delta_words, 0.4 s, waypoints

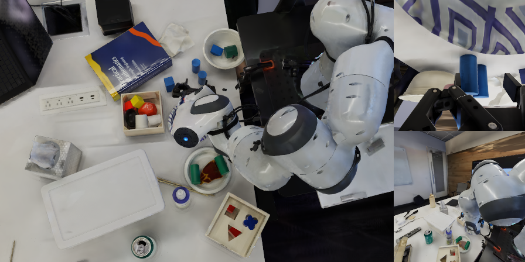R 1 1331 550, 9 67 73, -99 2 10, 63. Camera 1379, 0 96 28, 100 0 0

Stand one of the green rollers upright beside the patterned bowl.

R right 4 up 96 near 99 tipnear 35 cw 6 tipright 20 close 1
